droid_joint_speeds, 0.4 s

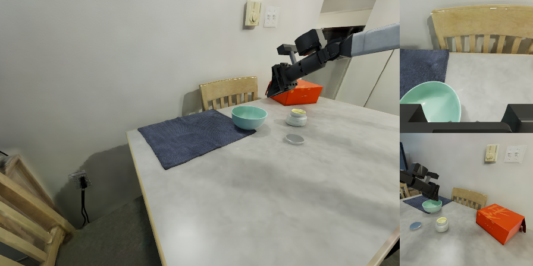R joints 4 132 116 -19 -4 3, 622 59 142, 81 13 -57, 10 -99 -9, 35. Camera 183 636 351, 76 -40 -51, -48 -88 -3

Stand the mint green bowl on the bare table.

[0.00, 0.14, 0.20, -0.05, -0.02, 0.00, 0.52]
